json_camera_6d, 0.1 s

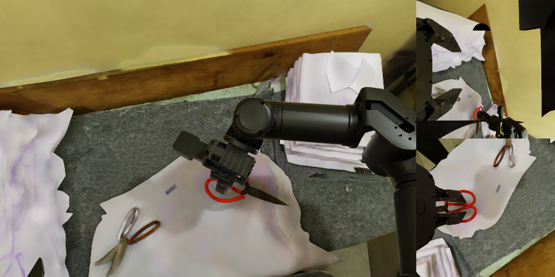R 49 110 951, 2 32 95, 46 -84 28, 27. L -381 222 732, 19 -58 79, 97 22 -7, 108. Camera 1015, 0 -31 -95
{"right": {"position": [0.049, 0.110, 0.951], "rotation": [-0.889, -0.428, 0.161, 0.457, -0.844, 0.281], "gripper": 0.027}, "left": {"position": [-0.381, 0.222, 0.732], "rotation": [0.129, -0.784, -0.607, 0.974, 0.216, -0.071], "gripper": 0.108}}

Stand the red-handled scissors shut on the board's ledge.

{"right": {"position": [0.048, 0.104, 0.942], "rotation": [-0.890, -0.430, 0.151, 0.456, -0.846, 0.277], "gripper": 0.000}, "left": {"position": [-0.381, 0.222, 0.732], "rotation": [0.129, -0.784, -0.607, 0.974, 0.216, -0.071], "gripper": 0.108}}
